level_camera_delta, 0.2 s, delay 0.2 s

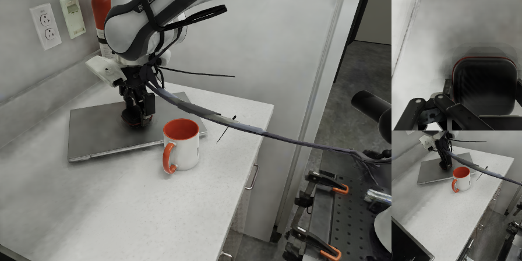R -164 450 643, -7 100 -4, -65 -2 76, 73. Camera 667, 0 61 79, 100 0 0

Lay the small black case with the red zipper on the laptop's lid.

R493502502500499498460
